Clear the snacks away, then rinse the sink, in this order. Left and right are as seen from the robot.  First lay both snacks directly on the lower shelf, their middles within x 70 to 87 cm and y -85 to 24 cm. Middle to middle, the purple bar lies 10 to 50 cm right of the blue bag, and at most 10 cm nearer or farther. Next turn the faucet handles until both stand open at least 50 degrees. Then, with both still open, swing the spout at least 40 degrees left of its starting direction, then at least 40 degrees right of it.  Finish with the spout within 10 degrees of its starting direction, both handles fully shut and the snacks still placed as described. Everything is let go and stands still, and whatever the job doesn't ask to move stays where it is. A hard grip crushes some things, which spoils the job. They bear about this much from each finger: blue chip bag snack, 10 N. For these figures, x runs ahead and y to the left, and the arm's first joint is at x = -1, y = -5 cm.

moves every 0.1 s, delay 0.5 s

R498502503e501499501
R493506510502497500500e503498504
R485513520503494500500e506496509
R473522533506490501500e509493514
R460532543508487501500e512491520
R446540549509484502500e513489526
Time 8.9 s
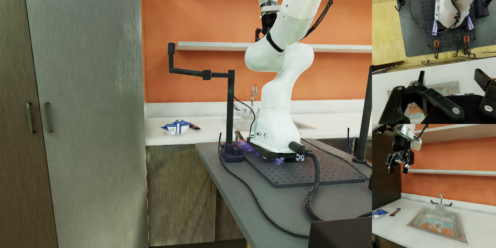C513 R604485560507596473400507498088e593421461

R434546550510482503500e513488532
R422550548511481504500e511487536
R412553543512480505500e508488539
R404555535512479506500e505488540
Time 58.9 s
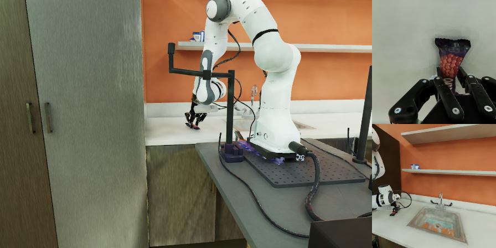C513 R512589616484593534409499459033e549439544

R508493496
R505495498
R501497500
hold
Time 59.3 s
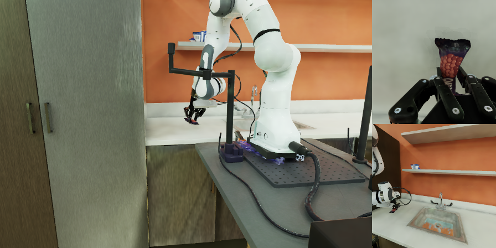C513 R511582617483592535409499459033e552435542

R498501501
R498501501
R498502501
R499502502
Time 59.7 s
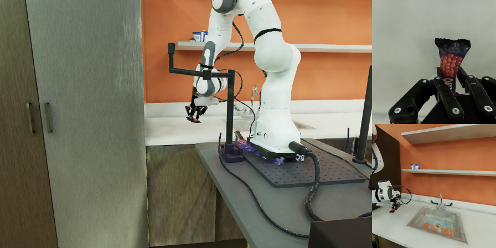C513 R514580615485593533408500460033e554433540

R499502502
R499502502
R499502502
R499502502
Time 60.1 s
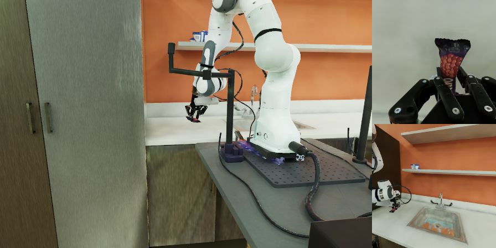C513 R513579615485593533408500460033e554432540

R510482508501502501490
R521462513502503501490
R531442518502505501490
R538428517502505501490
R541421514501505501490
R543420510501505501490
R542422508501505501490
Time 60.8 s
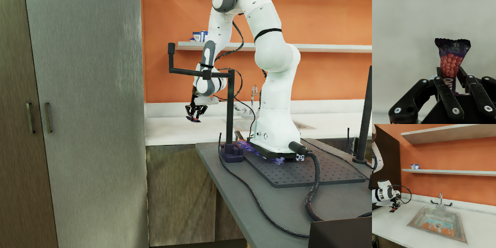C513 R514578616486593534408500460033e555431539

R541424507501504501490
R540426507502504501490
R540427509502504501490
R540428510502505501490
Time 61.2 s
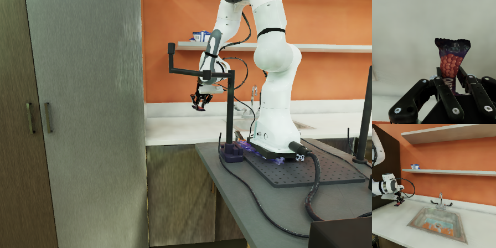C513 R525558625488592538406501467033e567422531

R539427511502505501490
R538426514503505501490
R537425517503505500490
R537425519503505500490
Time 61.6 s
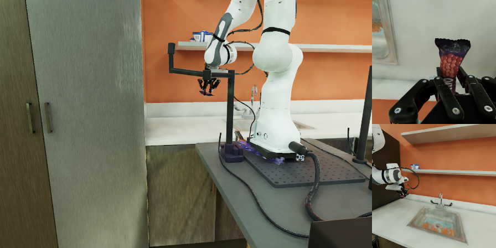C513 R536537630490591539404501472033e582415520

R537425520503505500490
R536426521503505500490
R536426521503505500490
R535426522503505500490
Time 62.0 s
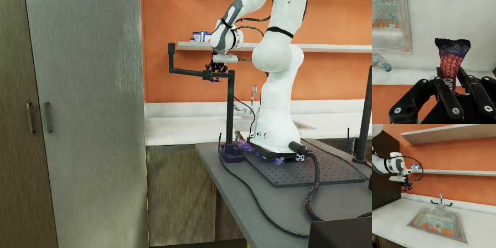C513 R546517634491591541402500478033e592412509

R534426522503505500490
R533426522503505500490
R532427523503505500490
R531427525503505500490
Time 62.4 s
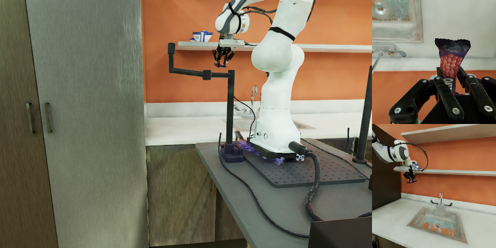C513 R556499638492590543402500483033e598412502

R531428527503505500490
R528435536502505500490
R526442545502505500490
R520459555501504499490
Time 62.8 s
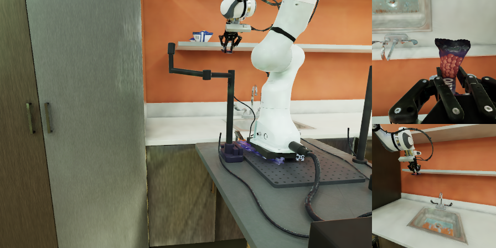C513 R567475644495588546401500488033e601412499

R514473561501503498490
R508484558501502498490
R504492560501502497490
R503497560
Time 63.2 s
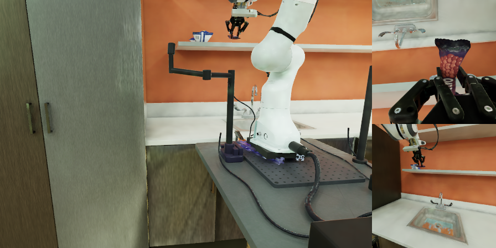C513 R577455650495587549400499493033e601412502

R503498554
R504500556
R504501557
R504500552
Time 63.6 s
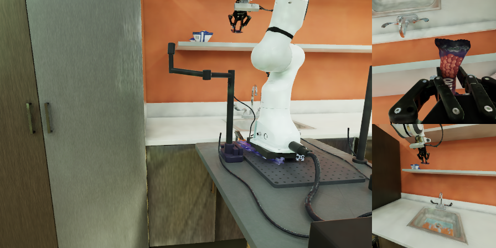C513 R580449661496587549400498495033e595413511

R504505554
R504509556
R504508546
R504515535
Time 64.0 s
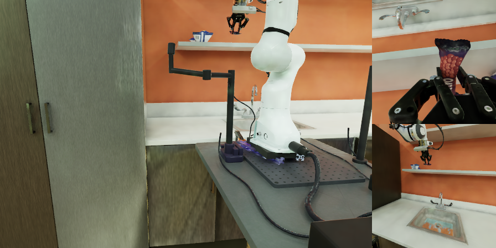C513 R581450674497587549400498496033e587415523

R503522525
R501522516
R502519513
R502512512
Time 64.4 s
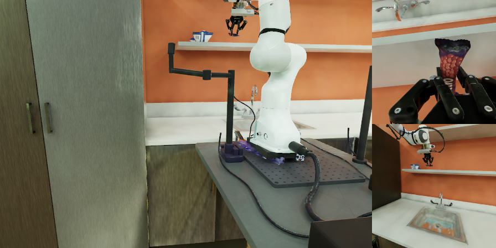C513 R581452687497587549400499496033e582421536

R503507510503499501490
R502504509503499502490
R502502509503499502490
R502502509503500502523
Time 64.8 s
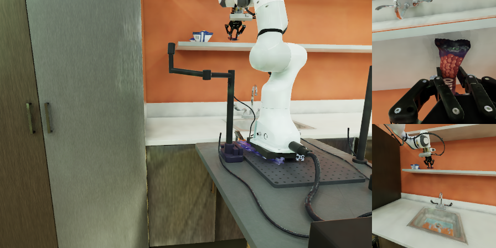C513 R581458691499588548400501497033e579424541

R502502509503500501523
R502503508502500501523
R500504506501500501516
R499503503501500500506
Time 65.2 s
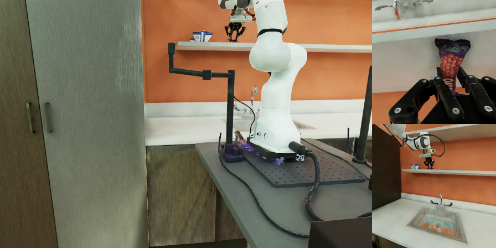C513 R581460691499588547400501496033e579424542

R499501502
hold
hold
hold
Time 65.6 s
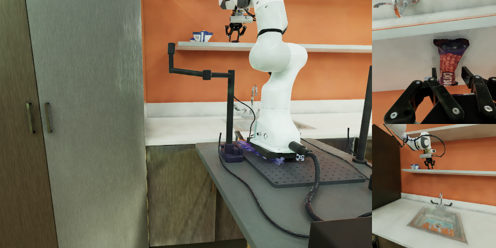C513 R582460693498587549400500496056e580425542

hold
hold
hold
R502487491
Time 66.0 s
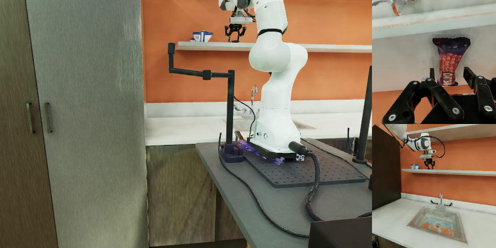C513 R582460694498587550400500496056e580425542

R503474483
R505468470500500500489
R505467458499501500489
R504475454498501501491
R505487447497502502480
R506496442497503502480
R508502438497503502483
R505504451497503502494
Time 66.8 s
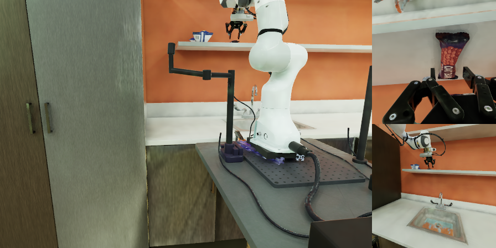C513 R583453691499585553400502495045e581422538

R506509452499502503482
R507514453500503503481
R509519450500503502483
R509530456501503503487
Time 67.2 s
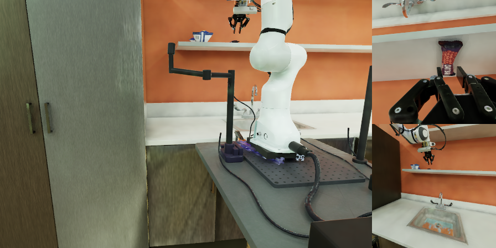C513 R586447679500586552400503496025e586417527

R508538463501503503493
R509546471501503503495
R509551481501504502500
R509552489501504502500
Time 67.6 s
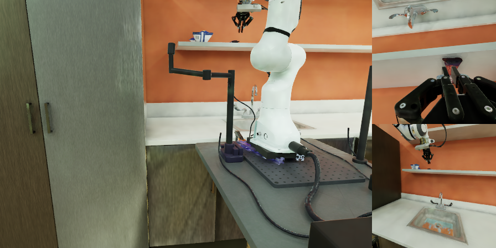C513 R589448669501586551400503498010e592414517

R511552494501504502500
R511537496501504502500
R513536498501504501500
R514537501501505501500
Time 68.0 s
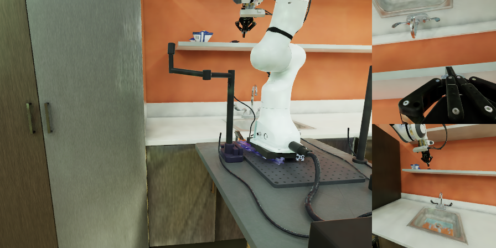C513 R591460659501586552400502499000e598412507

R515544503501505501500
R514535503501505501500
R514538505500505500500
R513540506500505501500
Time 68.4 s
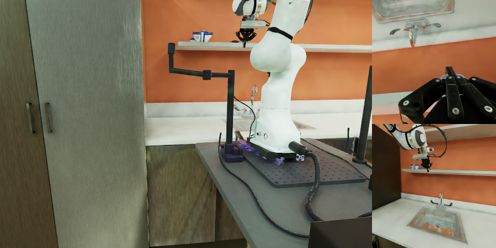C513 R592472658500585552400501499000e599412505

R514545507501505501500
R512536506500504501500
R512538507500504501500
R511540509500504501500
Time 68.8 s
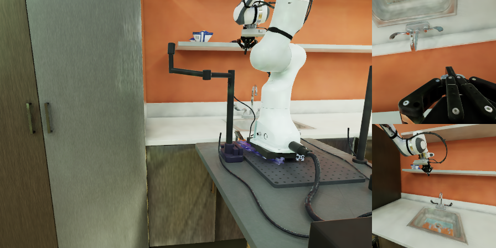C513 R595484658501585553400501500000e599413507

R512545510501503501500
R511536508
R510538510
R508539511
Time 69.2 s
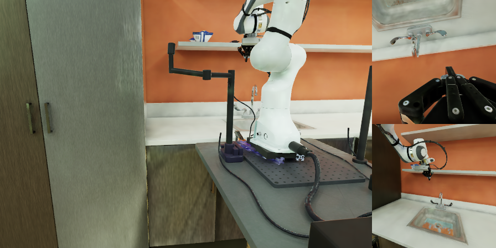C513 R597494659502584553400501502000e597413511

R507544513
R507534511
R505536513
R502538515
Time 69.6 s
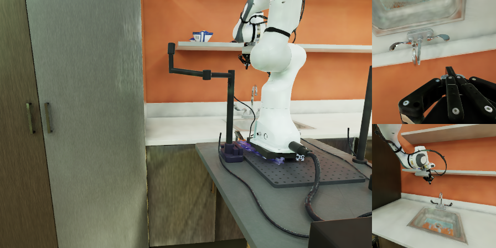C513 R599507661502584554400500504000e593414518

R501542518
R504533517
R507532519
R507528519
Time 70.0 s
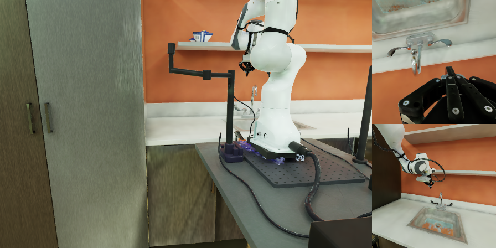C513 R600517662502584554400499505000e588416525

R506526519
R505523518
R504519516
R504516515
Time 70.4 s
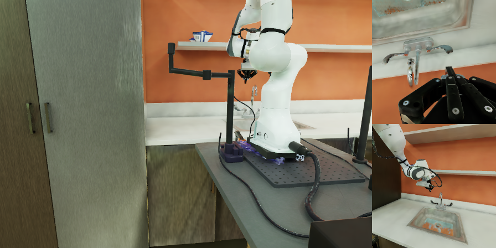C513 R599529664502584554400500504000e584419533

R504513514
R504511513
R504510513
R503509512
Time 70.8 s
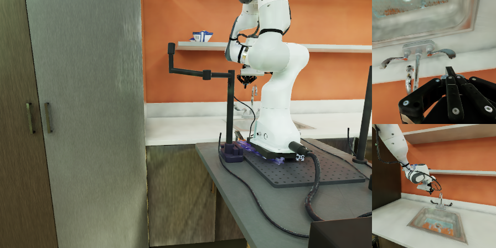C513 R599536667503585553400500505000e582423539

R503509512
R503507511
R504505510
R504503509
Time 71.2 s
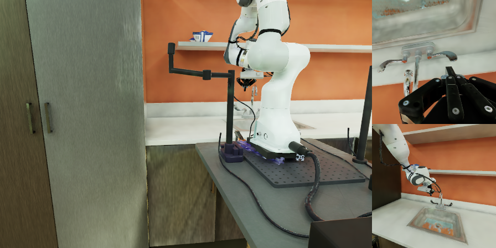C513 R599540668503585553400500504000e582425543

R504501508
R503501508
R503500508
R503501507
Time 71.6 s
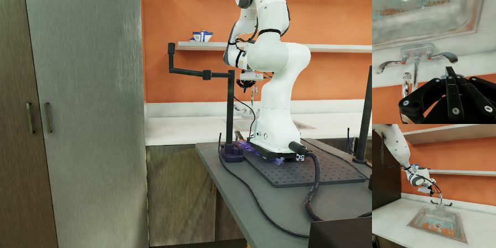C513 R599542669503585553400500504000e582426544

R502501505
R501502503
hold
hold
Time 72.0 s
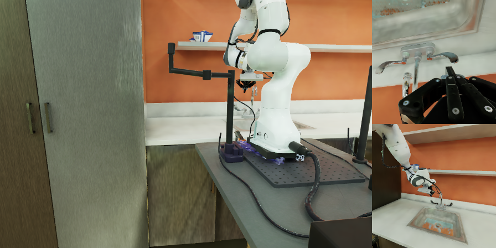C513 R599542670503584554400500505000e582426545

hold
R499499498
R500499498
R500499498
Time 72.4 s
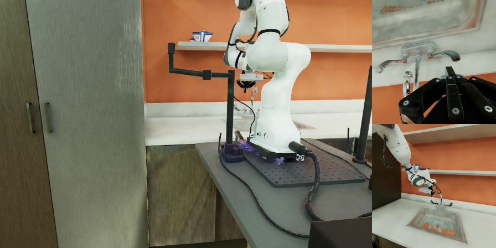C513 R600543672503584554400500505000e582427547

R500499498
R500499498
R500499498
R495504511
R490510524501499500500
R489512529
R487519538501499500500
R488523543501499500500
R490521540
R489522543500499501500
R487523546
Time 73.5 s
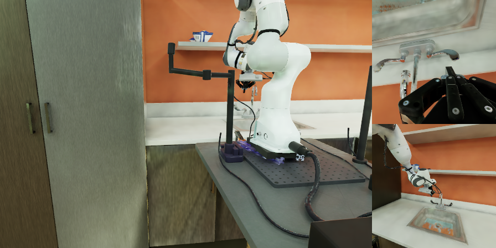C513 R598543674503584555400500505000e582429548

R488520541500499501500
R487521543
R486522545500499501500
R487520540
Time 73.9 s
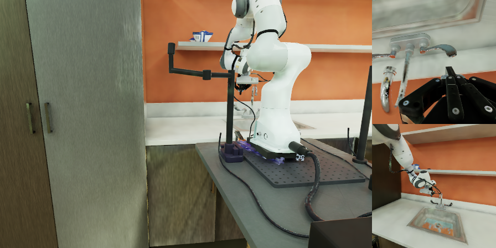C513 R595548684502583556400501502000e580436556

R488526538
R490532534500499501500
R493538525
R496541517
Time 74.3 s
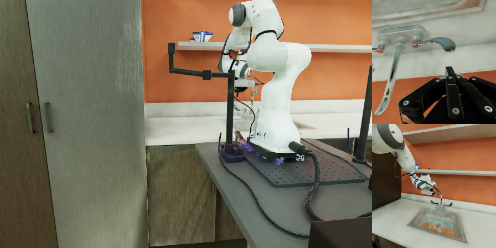C513 R591552694501582557400501500000e579443562

R499541510
R499539507
R501527496
R503516485501500498500
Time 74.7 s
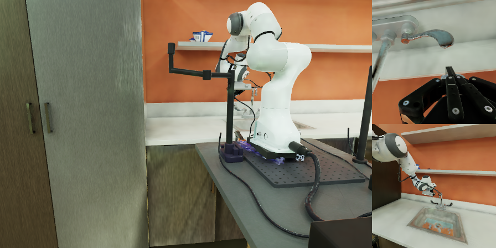C513 R588558702499582558400500499000e578451568

R506507475
R508503465
R511502457498501499500
R515501453497502499500
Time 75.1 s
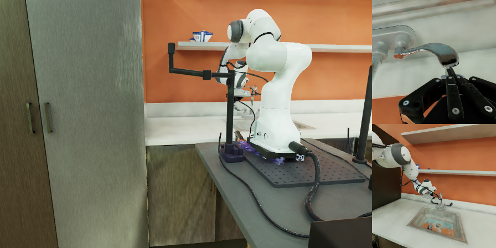C513 R588570703498582556400498500000e580459572

R519501453497502499500
R521501455497503499500
R525501459497503500500
R527502462497504500500
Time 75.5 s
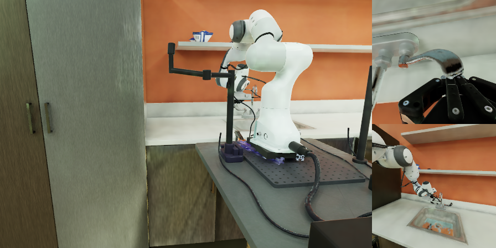C513 R591572700500581559400499501000e583458572

R519502470497502500500
R510502476
R500490466
R494478454497499499500
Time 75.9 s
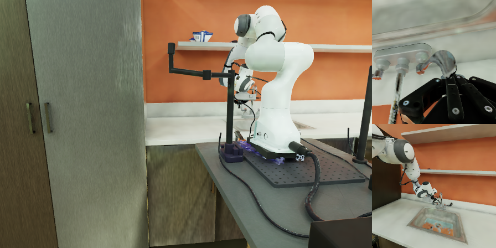C513 R597571693502581559400499505000e588454570

R504470448497501499500
R515463448498503499500
R530469459498505500500
R542478470498507500500
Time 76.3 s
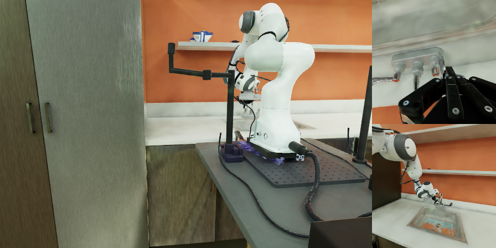C513 R604570688504581559400499508000e593449567

R541488479498507500500
R541495485498507501500
R541498489497507501500
R536499491497506501500
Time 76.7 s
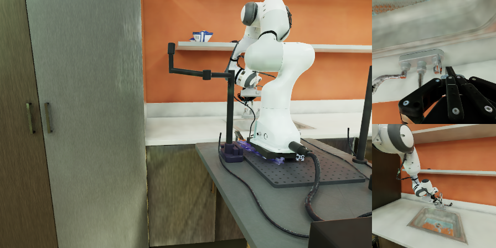C513 R606563679505581558400500509000e594443563

R538498498498506502500
R538496506498507502500
R535496509498506503500
R534498519498506502500
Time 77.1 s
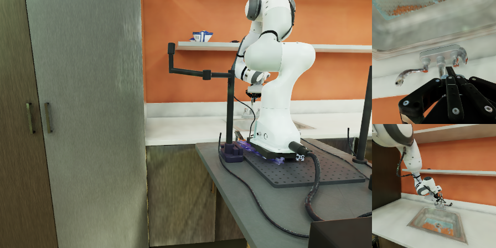C513 R621558675511581558401501517000e598438558

R531501527499505502500
R526504530499504501500
R523508538499503501500
R521510543498503500500
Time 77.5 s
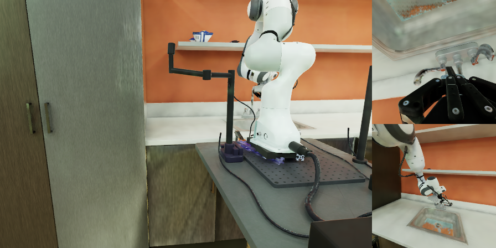C513 R632557674514581557402501522000e600438558

R517509543
R516509547
R516509550
R515509547
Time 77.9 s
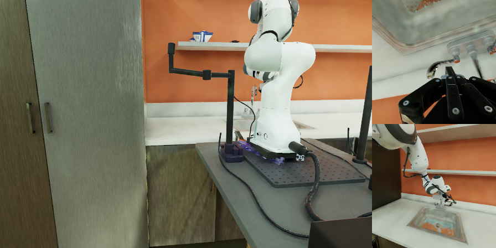C513 R642555680515581556404500526000e601440560

R517509548499502499500
R518509549
R516509546
R516513548498502499500
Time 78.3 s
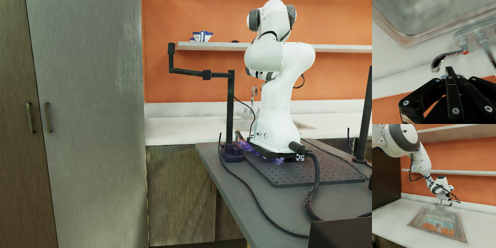C513 R649555692515582556404499528000e602449566

R516518549498502498500
R513517540498502498500
R508527528
R504535517
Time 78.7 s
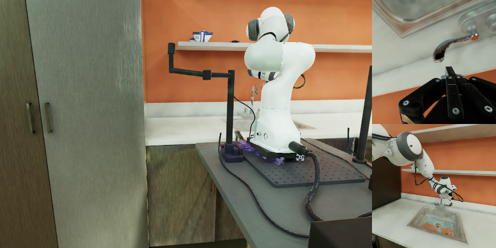C513 R654556702515581556404498528000e603458571

R501541509
R500544505
R501531491
R503519479
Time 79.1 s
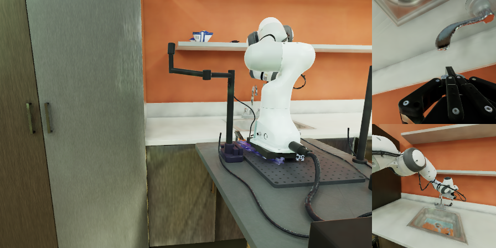C513 R658559713516582556404498530000e605471576

R502507469500499499500
R500502458499496499500
R491500449497494500500
R484499444497492500500
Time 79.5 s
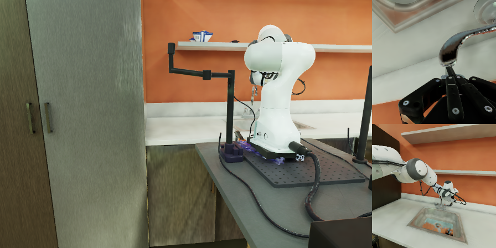C513 R659570713516582554405499530000e607479578

R473499444496491500500
R465500444496490500500
R458500448496488500500
R454500451496488500500
